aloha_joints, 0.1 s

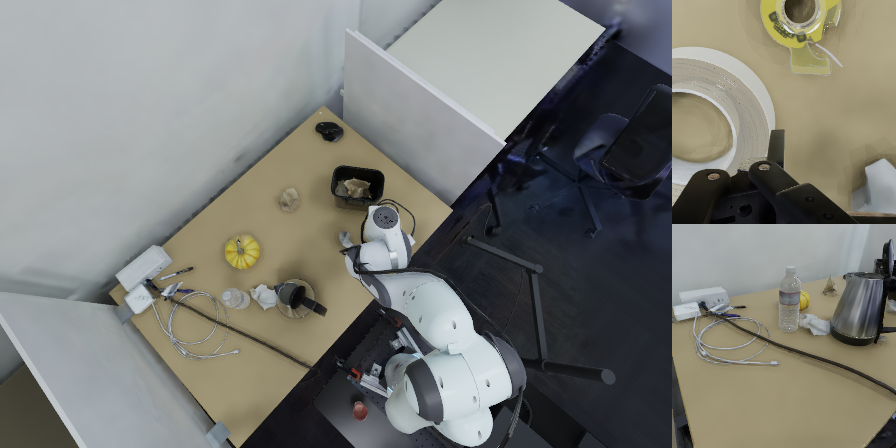R joints -6 -5 -28 -145 -1 143 -26, 381 -256 97, 2 0 -100, 13 99 0, 74. Camera 273 49 1300, 21 -22 -95, -75 -66 -1
[-0.112, -0.081, -0.486, -2.538, -0.025, 2.503, -0.457, 0.84]

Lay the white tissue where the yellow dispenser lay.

[-0.072, 0.016, -0.447, -2.443, 0.023, 2.479, -0.397, 0.84]
